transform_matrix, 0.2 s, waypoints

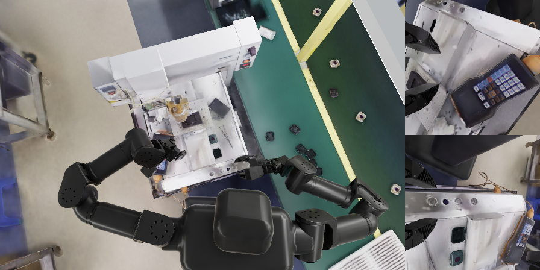R 243 -61 8, -1 60 -80, 94 29 20, 55. L 320 221 79, 25 -23 -94, 68 74 0, 56. Camera 139 101 1267, 20 1 -98, 3 -100 -1
right matrix: -0.351 0.936 -0.010 0.243 0.747 0.286 0.600 -0.061 0.565 0.203 -0.800 0.008; gripper: 0.055
left matrix: -0.693 0.677 0.248 0.320 0.638 0.736 -0.227 0.221 -0.336 0.001 -0.942 0.079; gripper: 0.056

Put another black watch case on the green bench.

right gripper: 0.056
left matrix: -0.694 0.677 0.247 0.320 0.637 0.736 -0.227 0.221 -0.335 -0.001 -0.942 0.079
